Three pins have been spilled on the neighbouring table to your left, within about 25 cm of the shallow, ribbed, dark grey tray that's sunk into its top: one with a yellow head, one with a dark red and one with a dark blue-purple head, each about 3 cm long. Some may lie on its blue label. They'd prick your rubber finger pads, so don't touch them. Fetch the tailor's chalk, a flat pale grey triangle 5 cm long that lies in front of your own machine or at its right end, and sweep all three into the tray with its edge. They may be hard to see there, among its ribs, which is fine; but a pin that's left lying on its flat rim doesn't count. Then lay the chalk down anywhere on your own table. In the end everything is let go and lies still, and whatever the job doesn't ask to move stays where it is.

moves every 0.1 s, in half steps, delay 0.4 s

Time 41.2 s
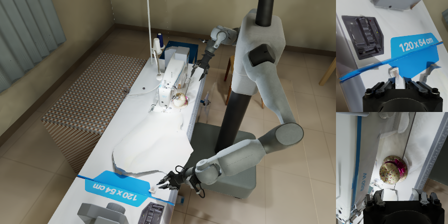C546 R545722533457585468589545499066e628695621 L490757365425566504446436554022e623670380

L507492503
L499498504
hold
hold
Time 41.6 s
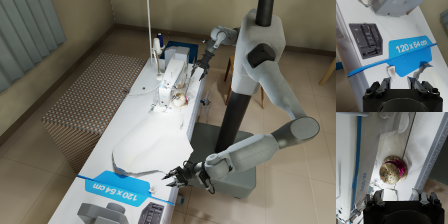C546 R545722533457585468589545499066e628695621 L497746364425566504446436554039e632663380

hold
hold
hold
hold
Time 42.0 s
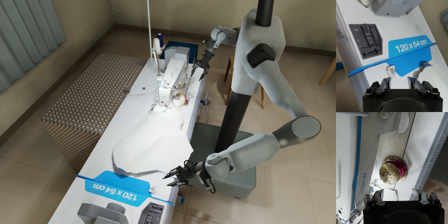C546 R545722533457585468589545499066e628695621 L498746365425566504446436554039e632662379

hold
hold
hold
hold
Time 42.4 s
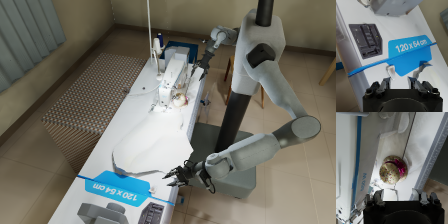C546 R545722533457585468589545499066e628695621 L497746365425567505446436554039e632662379

hold
hold
hold
hold
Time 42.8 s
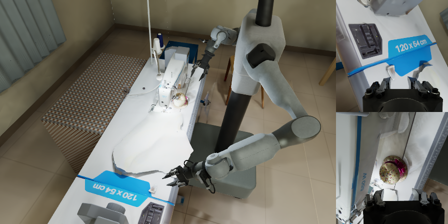C546 R545722533457585468589545499066e628695621 L497746365426567505446436555039e632662379

done
